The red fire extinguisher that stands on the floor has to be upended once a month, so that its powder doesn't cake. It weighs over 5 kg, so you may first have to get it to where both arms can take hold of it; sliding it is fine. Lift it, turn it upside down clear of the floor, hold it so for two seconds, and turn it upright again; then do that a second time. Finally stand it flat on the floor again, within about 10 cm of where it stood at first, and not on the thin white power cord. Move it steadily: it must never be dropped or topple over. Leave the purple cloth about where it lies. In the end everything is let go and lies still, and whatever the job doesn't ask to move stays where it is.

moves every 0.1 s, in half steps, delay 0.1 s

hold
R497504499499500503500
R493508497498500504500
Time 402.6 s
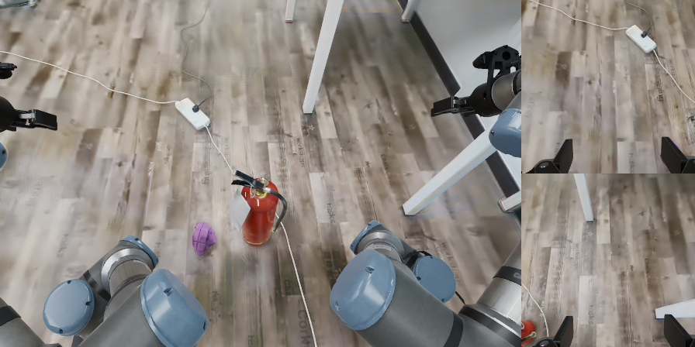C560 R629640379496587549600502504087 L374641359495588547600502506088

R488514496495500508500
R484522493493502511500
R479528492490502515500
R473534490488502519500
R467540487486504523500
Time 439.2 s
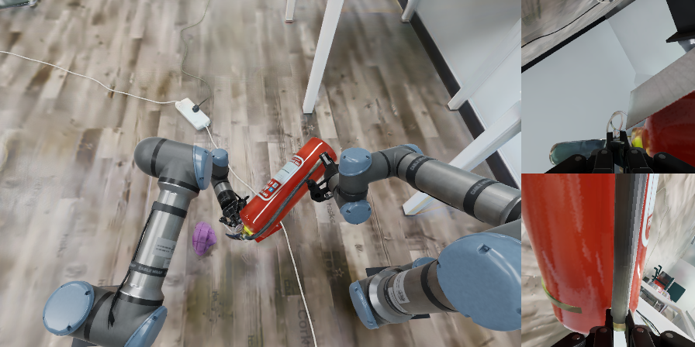C560 R566710392495545589438429533014 L493765341537477410574449544010

R481450495517494485490 L532524511514494485491
R478448495518494484490 L536524513516494483491
R477446493519492481490 L537524515517494482491
R477444493519492481490 L538526517517494482491
R480452494517494485490 L532520514514494485491
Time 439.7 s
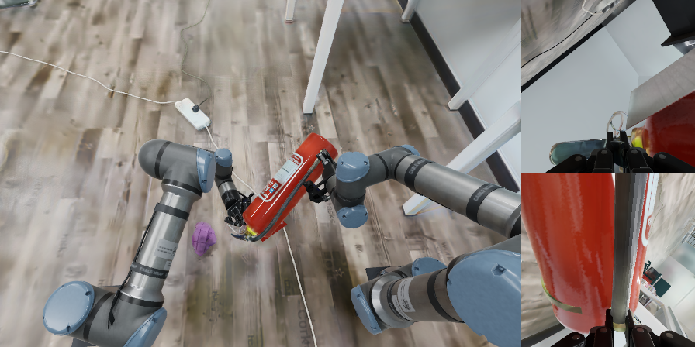C560 R564703391496538592431432525014 L498769343538481410568439541010

R479454492517494485490 L533518515514494485491
R478454490518492487490 L534518514514494485491
R477452488518492484490 L536518518516492483491
R476450487518492484490 L539520518517492482491
R473450486520492483490 L540520520517492482491
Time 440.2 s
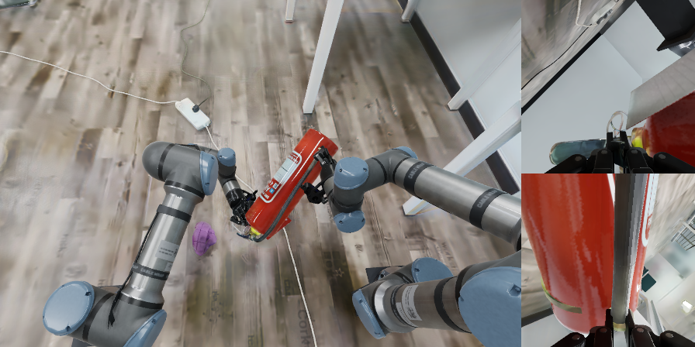C560 R561697390496531595425436517014 L503772345540485409561431538010

R479460489516492488490 L533516515513494487491
R478460487516492488490 L534514517515494486491
R477460486518492487490 L535512519515492486491
R475458485520492486490 L537512522517492485491
R473454482520490483490 L541514525518490484491
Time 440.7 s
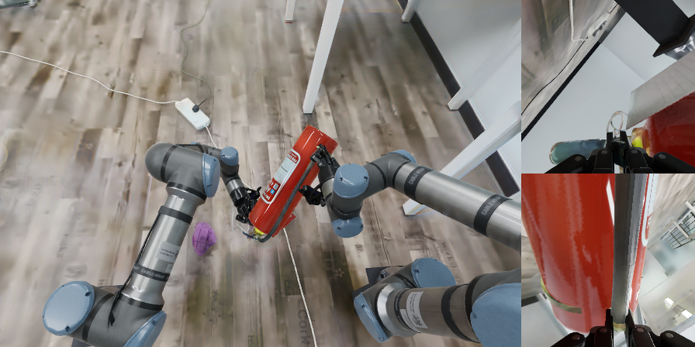C560 R559692388494523597420441509014 L507775348542489410554423534010

R473454482520490483490 L541514525518490484491
R470456478520490483490 L542512526520490483491
R470456478521490485490 L543510528520490483491
R469458476521490485490 L542510531520490483491
R468458475521490485490 L542508531520490483491
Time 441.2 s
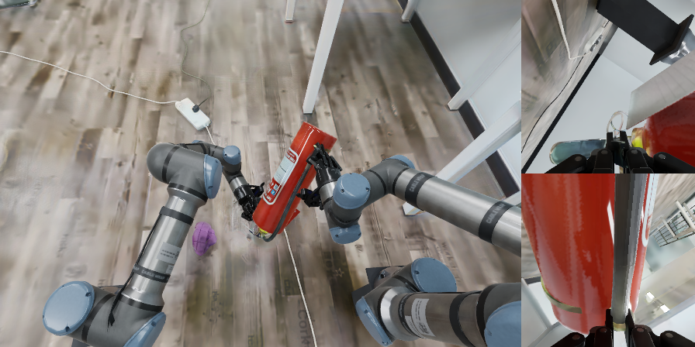C560 R555686385491514599415448500014 L513777352545494411546416529010

R469460476521490485490 L541508529520490483491
R468462475521490485490 L542506531520490483491
R469462472521490485490 L540504532520490483491
R469462472523488484490 L541502533520490483491
R468462470523488484490 L541500536522490482491
